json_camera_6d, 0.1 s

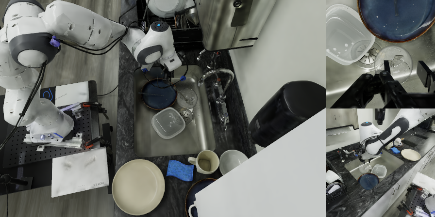R 40 -150 1089, 15 48 86, 26 -86 43, 45. Camera 974, -1 -45 -89
{"arm": {"position": [0.040, -0.150, 1.089], "rotation": [-0.954, -0.157, 0.256, 0.259, -0.863, 0.434], "gripper": 0.045}}

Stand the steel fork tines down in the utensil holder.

{"arm": {"position": [0.051, -0.152, 1.091], "rotation": [-0.948, -0.149, 0.281, 0.265, -0.860, 0.436], "gripper": 0.046}}
